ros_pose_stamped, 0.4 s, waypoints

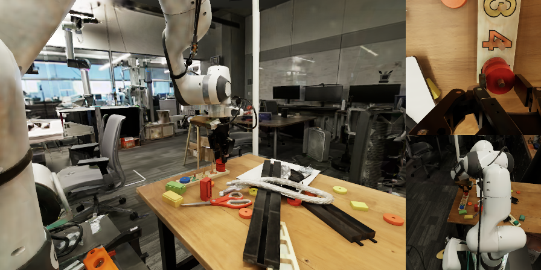R 596 247 61, 0 0 -100, 7 100 0, 36. Camera 76 -304 319, 60 77 -21, 78 -62 -3
pose: {position: {x: 0.5957, y: 0.2472, z: 0.0608}, orientation: {x: 0.033, y: 0.999, z: -0.001, w: 0.002}}
gripper: {position: 0.0357}

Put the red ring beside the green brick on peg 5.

pose: {position: {x: 0.5957, y: 0.2473, z: 0.0555}, orientation: {x: 0.035, y: 0.999, z: -0.001, w: 0.001}}
gripper: {position: 0.0000}
